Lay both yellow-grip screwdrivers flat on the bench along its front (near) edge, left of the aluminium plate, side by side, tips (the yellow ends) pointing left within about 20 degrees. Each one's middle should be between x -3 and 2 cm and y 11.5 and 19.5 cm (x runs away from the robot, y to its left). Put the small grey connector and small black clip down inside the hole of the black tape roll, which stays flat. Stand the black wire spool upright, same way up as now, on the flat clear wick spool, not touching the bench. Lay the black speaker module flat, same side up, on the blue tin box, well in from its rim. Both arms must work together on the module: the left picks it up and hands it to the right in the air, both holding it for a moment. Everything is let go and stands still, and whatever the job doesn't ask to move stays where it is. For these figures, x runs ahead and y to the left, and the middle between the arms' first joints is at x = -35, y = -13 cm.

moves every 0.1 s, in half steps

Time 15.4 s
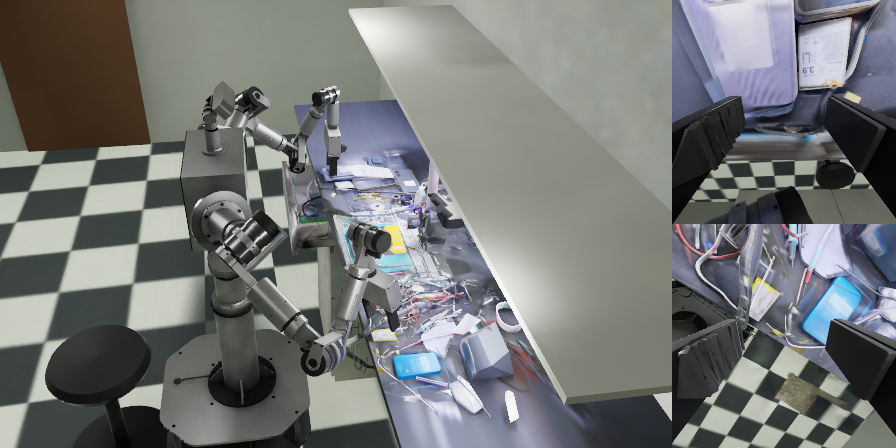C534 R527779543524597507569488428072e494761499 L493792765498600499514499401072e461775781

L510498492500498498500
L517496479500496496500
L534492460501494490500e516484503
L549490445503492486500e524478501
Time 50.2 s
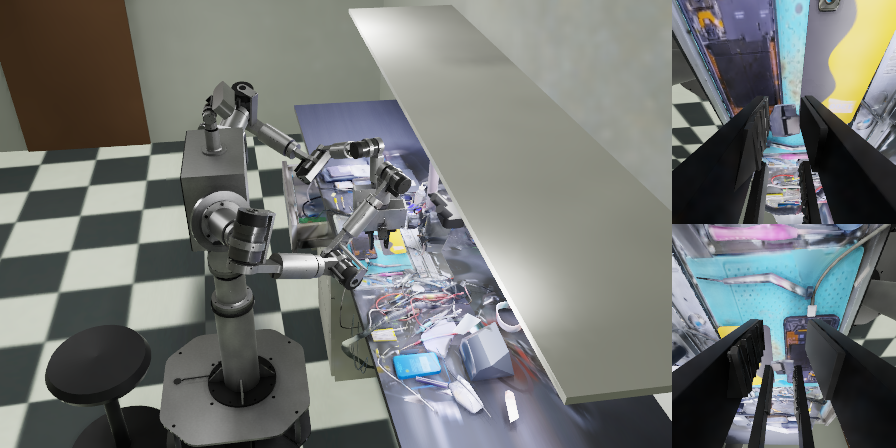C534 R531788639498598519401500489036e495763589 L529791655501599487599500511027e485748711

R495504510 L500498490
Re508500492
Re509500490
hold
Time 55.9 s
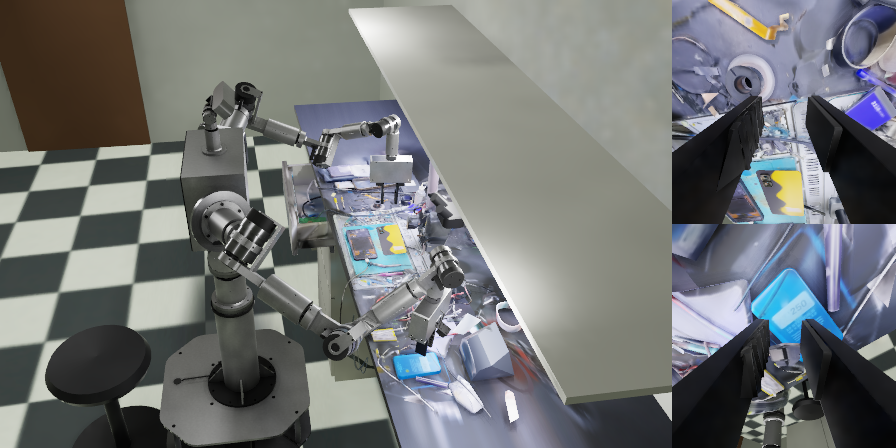C534 R553791531496600503447501415027e504757507 L544795713500600500600500498038e491750748

R514540461504500510500 L518506533500502500500
R507528478502502506500 L511504523
R502514494 L509502514
R500506500 L504502508
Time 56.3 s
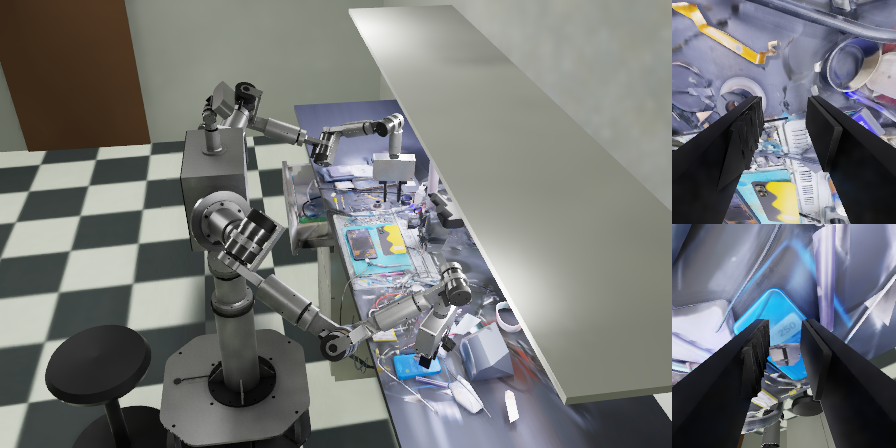C534 R556797526492599506446500416027e503757505 L547797719499600500600501498038e491750751

hold
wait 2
R500502498
R500504498
R500504498
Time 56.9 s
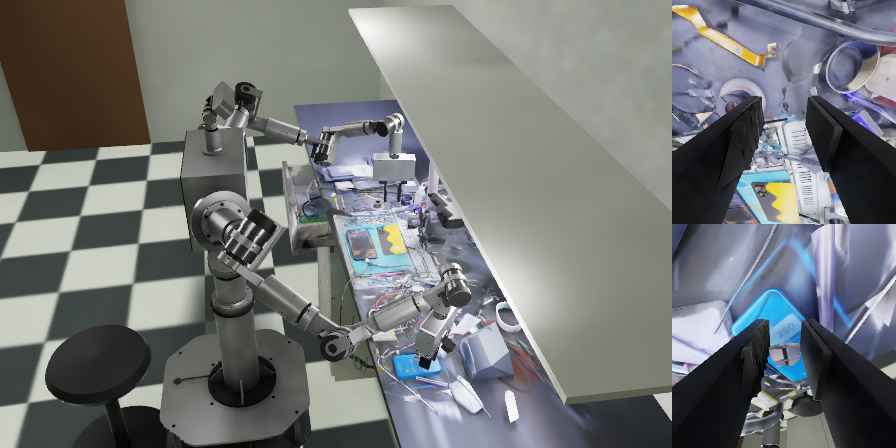C534 R555798526491599506446500416027e503757505 L547797719500600500600500498038e491750751

R500504498
R498506498
R498504500
R500504500
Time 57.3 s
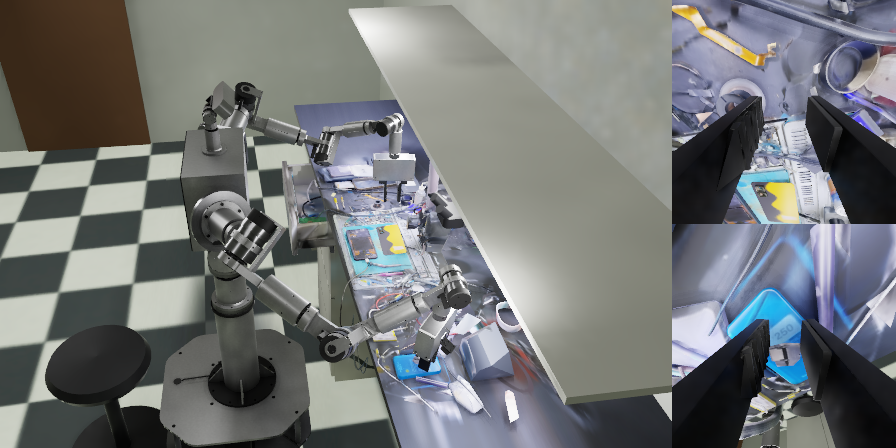C534 R555799525491599505446500416027e502758505 L547797719500600500600500498038e491750751

R500504500
R500504500
R500504498
R500504498
